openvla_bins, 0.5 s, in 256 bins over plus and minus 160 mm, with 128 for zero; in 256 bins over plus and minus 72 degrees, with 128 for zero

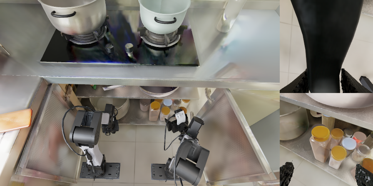R 197 150 977, -39 -42 82, 90 -35 24, 85. L -179 244 1059, 5 45 89, 98 -20 5, 43. Camera 1218, 1 -53 -84

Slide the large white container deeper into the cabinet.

128 128 128 128 128 128 232 107 117 138 128 131 132 89
